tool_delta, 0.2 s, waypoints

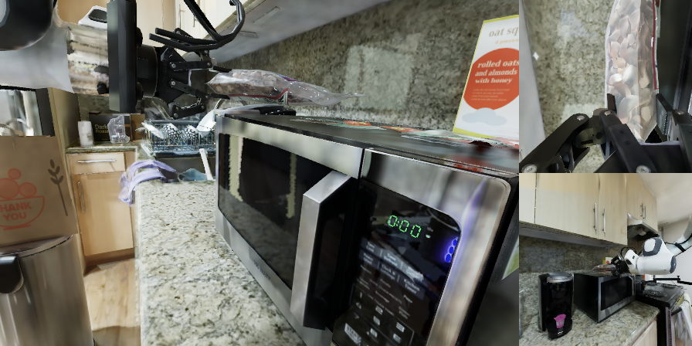R -64 -28 470, 88 6 48, -5 100 -3, 39. Camera 321, 2 27 96, 100 -6 0

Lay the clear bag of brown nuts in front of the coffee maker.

R502498495500500499461
